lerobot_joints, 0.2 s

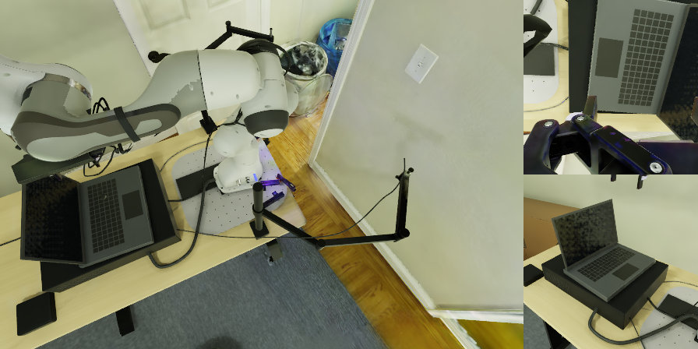R joints -58 33 -131 -111 24 95 73, 479 50 383, 11 -2 -99, 99 7 11, 84. Camera 169 540 1018, -18 -40 -90, -91 41 0
{"j1.pos": -58.2, "j2.pos": 32.5, "j3.pos": -131.5, "j4.pos": -110.8, "j5.pos": 23.8, "j6.pos": 94.6, "j7.pos": 72.8, "grip.pos": 100}

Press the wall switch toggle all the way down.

{"j1.pos": -52.8, "j2.pos": 38.8, "j3.pos": -137.6, "j4.pos": -116.0, "j5.pos": 26.9, "j6.pos": 91.2, "j7.pos": 68.7, "grip.pos": 100}
